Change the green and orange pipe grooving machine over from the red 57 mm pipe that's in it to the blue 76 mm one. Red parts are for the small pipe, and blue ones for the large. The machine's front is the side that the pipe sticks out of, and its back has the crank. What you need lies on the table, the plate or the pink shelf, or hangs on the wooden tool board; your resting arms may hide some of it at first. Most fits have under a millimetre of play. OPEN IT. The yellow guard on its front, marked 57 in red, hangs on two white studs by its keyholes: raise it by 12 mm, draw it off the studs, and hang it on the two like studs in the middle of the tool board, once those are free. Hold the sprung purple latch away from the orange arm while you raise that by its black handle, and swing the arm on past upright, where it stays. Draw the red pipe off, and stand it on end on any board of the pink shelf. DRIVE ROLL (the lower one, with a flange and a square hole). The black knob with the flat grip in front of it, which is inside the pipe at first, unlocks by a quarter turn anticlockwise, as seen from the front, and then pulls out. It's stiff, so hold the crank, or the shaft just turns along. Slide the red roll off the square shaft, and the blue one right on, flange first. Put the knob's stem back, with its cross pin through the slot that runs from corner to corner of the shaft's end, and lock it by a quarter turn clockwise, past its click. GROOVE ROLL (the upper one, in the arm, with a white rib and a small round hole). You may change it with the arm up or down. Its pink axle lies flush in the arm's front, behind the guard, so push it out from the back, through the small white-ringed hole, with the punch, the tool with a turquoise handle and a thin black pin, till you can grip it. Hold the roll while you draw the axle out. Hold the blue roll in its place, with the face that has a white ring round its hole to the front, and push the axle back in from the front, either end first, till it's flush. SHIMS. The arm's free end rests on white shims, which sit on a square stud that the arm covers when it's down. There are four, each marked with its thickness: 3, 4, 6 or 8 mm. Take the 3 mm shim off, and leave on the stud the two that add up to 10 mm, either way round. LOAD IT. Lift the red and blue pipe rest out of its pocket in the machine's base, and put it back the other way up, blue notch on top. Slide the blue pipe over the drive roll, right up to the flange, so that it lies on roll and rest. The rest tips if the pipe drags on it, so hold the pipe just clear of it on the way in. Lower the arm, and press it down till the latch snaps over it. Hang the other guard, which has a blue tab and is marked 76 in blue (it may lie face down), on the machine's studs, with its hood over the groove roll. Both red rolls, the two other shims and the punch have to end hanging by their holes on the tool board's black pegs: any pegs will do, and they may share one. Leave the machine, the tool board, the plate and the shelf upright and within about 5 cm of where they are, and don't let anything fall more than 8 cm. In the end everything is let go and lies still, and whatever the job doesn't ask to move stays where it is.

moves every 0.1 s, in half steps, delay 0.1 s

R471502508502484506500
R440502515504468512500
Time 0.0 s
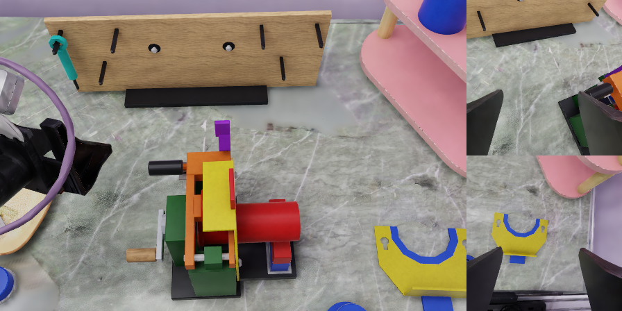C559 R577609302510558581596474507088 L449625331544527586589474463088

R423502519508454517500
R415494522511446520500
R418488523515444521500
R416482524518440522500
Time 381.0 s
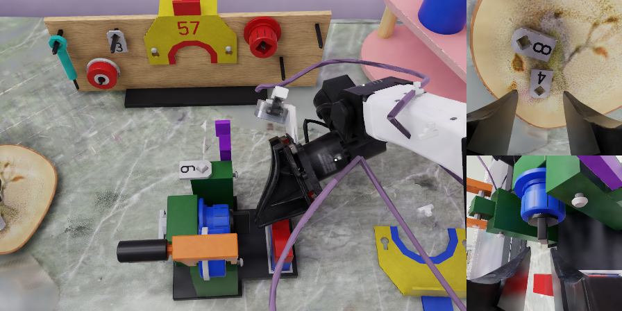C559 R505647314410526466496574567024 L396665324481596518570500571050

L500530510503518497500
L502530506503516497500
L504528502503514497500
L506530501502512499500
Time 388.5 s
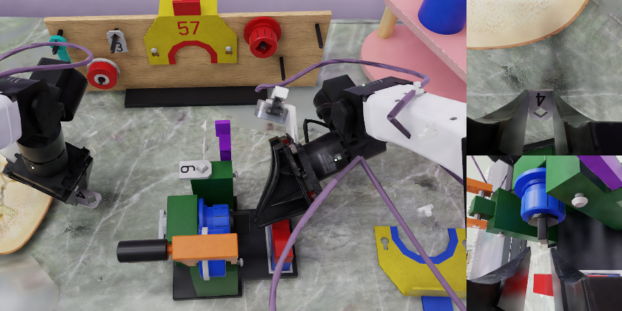C559 R505647314410526466496574567024 L435664330475596511535498594027

L546512512504478512490
L548512508503482510490
L529504505502486509490
L514504501502490509490
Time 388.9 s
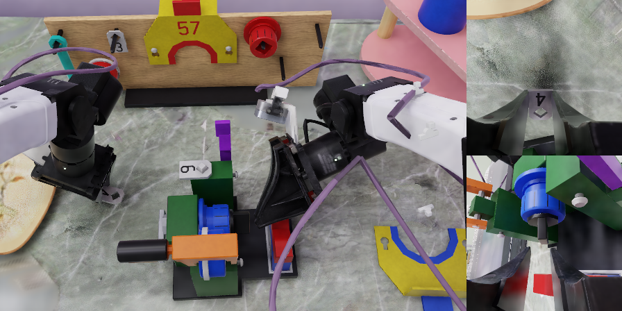C559 R505647314410526466496574567024 L442667333472595511528497596027

L504508499501494507490
L506512498499498508490
L509514498499502508490
L507514497499504508490
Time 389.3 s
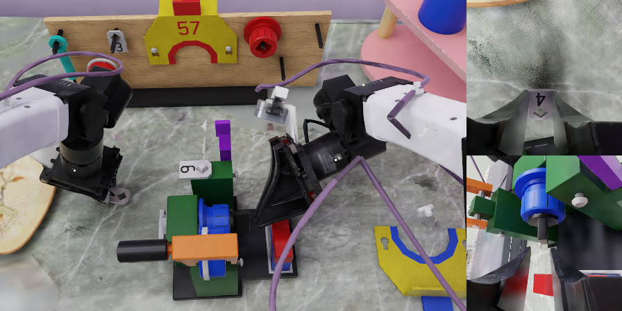C559 R505647314410526466496574567024 L444669333472595510524497597027

L506512498501504507490
L503510497501502507490
L501510492498502507490
L497512484496502508490
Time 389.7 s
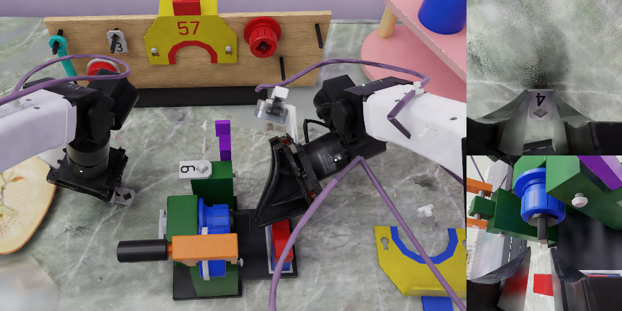C559 R505647314410526466496574567024 L446671334472595511525496597027

L496508483496502508490
L496506483496502508490
L495506481495502509490
L495506481495502509490
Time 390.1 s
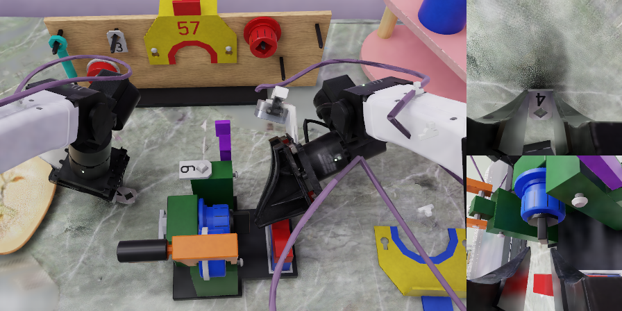C559 R505647314410526466496574567024 L446672335472595512525496597027

L494506479495502509490
L492506481495502509490
L493504482495500507490
L493502488497500505490
L494500492
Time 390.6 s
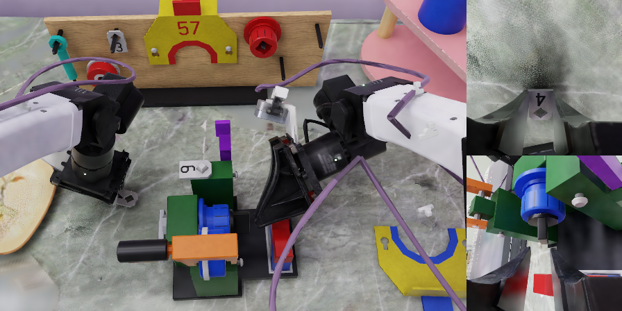C559 R505647314410526466496574567024 L446672334470595512526496597027

L495500491
L498500491
L499500493
L499500496
